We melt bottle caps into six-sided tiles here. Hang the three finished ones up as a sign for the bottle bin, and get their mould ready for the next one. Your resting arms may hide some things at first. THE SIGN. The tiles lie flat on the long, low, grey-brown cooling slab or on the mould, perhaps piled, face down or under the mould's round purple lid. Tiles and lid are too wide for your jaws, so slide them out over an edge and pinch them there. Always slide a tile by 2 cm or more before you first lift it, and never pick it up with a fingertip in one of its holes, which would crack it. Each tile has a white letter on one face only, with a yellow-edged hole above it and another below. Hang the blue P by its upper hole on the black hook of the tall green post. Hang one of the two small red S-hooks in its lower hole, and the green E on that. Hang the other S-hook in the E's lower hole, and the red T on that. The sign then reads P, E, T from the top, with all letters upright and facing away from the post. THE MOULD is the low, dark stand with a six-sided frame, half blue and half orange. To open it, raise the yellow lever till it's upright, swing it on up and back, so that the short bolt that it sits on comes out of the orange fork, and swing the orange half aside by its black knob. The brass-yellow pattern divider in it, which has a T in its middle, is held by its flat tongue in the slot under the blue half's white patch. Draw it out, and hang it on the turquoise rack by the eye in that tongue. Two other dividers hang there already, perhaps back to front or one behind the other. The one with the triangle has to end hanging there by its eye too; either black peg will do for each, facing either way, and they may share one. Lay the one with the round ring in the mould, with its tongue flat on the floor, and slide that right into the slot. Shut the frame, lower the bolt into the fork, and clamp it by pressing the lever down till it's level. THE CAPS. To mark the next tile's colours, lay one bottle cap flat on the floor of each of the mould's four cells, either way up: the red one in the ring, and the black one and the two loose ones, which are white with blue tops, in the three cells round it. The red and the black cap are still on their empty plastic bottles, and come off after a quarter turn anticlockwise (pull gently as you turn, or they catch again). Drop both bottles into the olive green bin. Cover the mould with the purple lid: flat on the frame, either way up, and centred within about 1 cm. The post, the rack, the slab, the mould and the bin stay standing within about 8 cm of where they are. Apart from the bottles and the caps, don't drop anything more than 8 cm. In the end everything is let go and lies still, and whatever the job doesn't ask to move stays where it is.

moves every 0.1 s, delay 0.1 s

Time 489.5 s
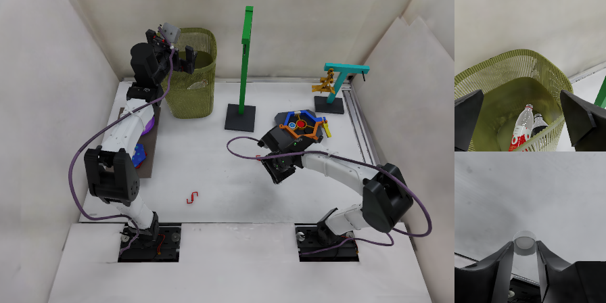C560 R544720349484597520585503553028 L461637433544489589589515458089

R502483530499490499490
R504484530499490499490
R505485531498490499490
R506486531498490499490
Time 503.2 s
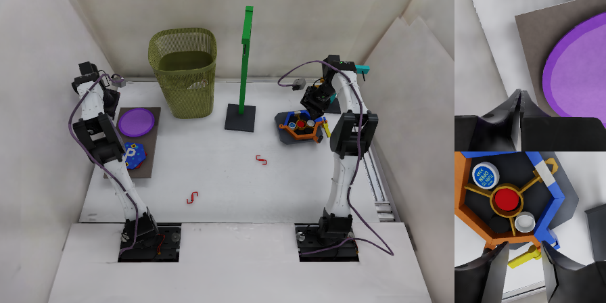C560 R588714416472595511548504587039 L378715420497592539596513476000

L503519496497501499500
L503515496
L502510497
L502507497
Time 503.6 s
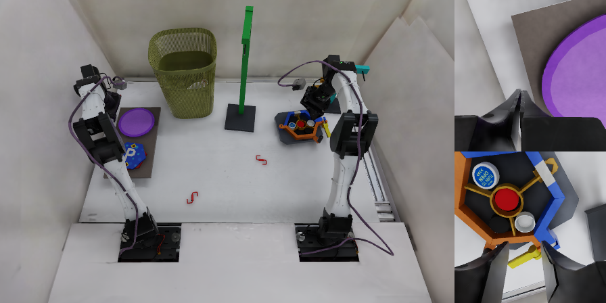C560 R588714416472595511548504587039 L378719420497592539596513476000

L502506496
L502506496
L502506495
L502506495
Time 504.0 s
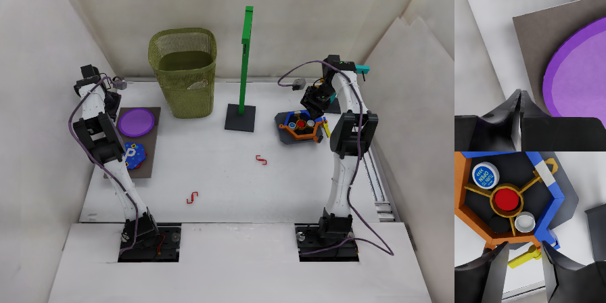C560 R588714416472595511548504587039 L378719420497592539596513476000

L503506495
L502504496
L501502498
hold
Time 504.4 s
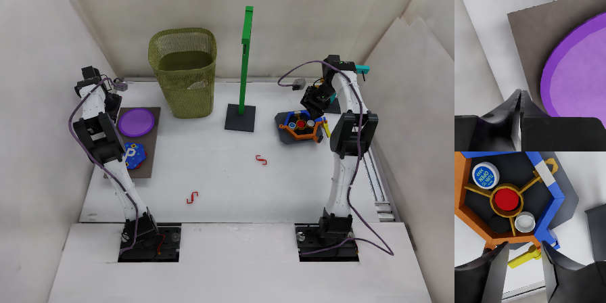C560 R588714416472595511548504587039 L378720419498593537596513475000

hold
L503499500
L504499501
L505498502
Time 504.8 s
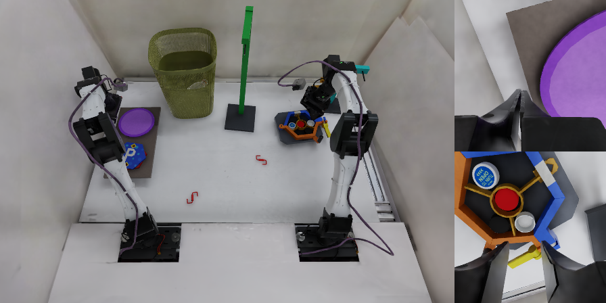C560 R588714416472595511548504587039 L378720419498593537596512475000

L505498503
L507497505
L508496506
L513496506
